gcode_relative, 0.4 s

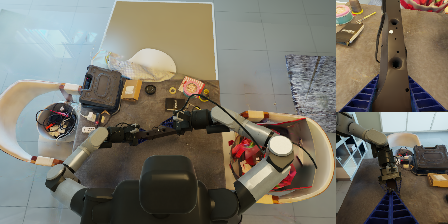R 366 -1 325, 3 93 -37, 100 -3 -1, 3. L 375 104 98, 15 -82 -56, -98 -20 3, 52. Camera 37 -23 1312, 37 0 -93, -1 -100 0

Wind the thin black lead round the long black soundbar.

T1 G91 G1 X-22.2 Y-0.9 Z-8.8 A0.7 B0.2 C0.7 S0.0
T2 G91 G1 X20.9 Y0.7 Z5.2 A-0.8 B-0.2 C1.0 S11.0
